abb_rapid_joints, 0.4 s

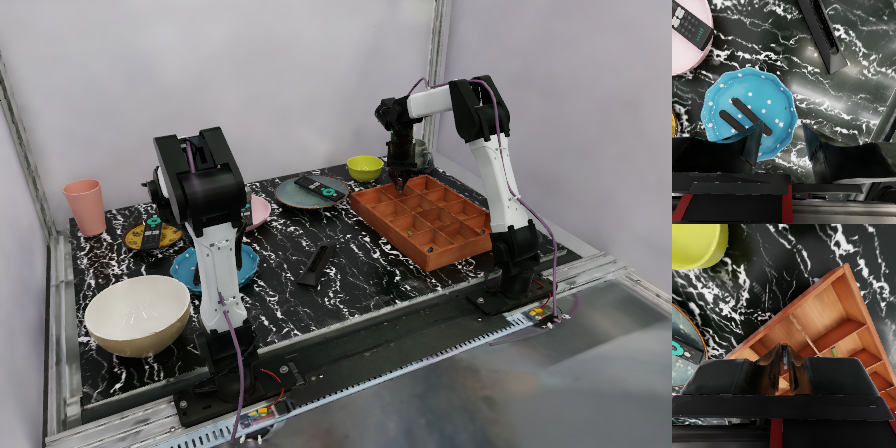R joints 3 123 99 -45 16 33, 469 -311 65, 36 -26 -90, -55 -83 2, 9. L joints 2 87 53 -38 42 63, 298 226 82, 25 -66 -70, -93 -37 2, 62. Camera -633 421 705, 78 -37 -51, -44 -90 0
T_ROB_R: MoveAbsJ [2.8,122.6,98.6,-45.4,16.1,33.1], vmax, fine, tool0;
T_ROB_R: g_MoveTo 9.1;
T_ROB_L: MoveAbsJ [2.1,87.1,52.7,-38.0,42.2,63.3], vmax, fine, tool0;
T_ROB_L: g_MoveTo 61.7;

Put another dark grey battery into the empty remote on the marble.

T_ROB_R: MoveAbsJ [12.3,109.5,89.7,-47.0,23.2,41.9], vmax, fine, tool0;
T_ROB_R: g_MoveTo 0.0;
T_ROB_L: g_MoveTo 62.2;
